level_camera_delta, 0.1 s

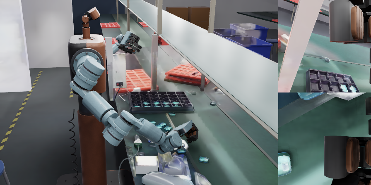R 250 828 1472, 42 89 -17, -75 23 -62, 58, tips -71 -68 111, -85 -135 118, -65 -152 116, -14 -82 62, 5 -92 53. L -16 505 2281, 77 63 11, 46 -42 -78, 59, tips -74 72 109, -83 142 115, -60 153 113, -12 83 61, 8 92 53. Camera 853, 0 34 94, 100 0 0

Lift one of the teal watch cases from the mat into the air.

R499479498500500500502t499500500i500500500m500500500r500500500l500500500 L500500500500500500501t500500500i500500500m500500500
